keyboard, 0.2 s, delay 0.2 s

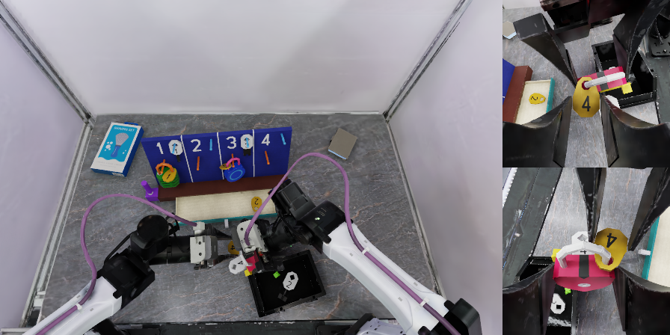R 7 705 132, -76 59 -28, -33 2 94, 66. L -36 682 148, 97 21 12, 10 11 -99, 33. Camera 877, 1 88 47, 100 -1 0

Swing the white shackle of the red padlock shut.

R> x41 L> s1 x33
